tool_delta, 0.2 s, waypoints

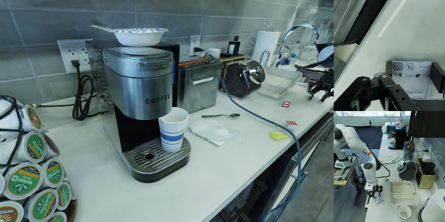R 832 371 809, 6 98 17, -93 -1 36, 54. Camera 387, 1 49 87, 100 -1 0

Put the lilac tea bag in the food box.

R496540440496498486460
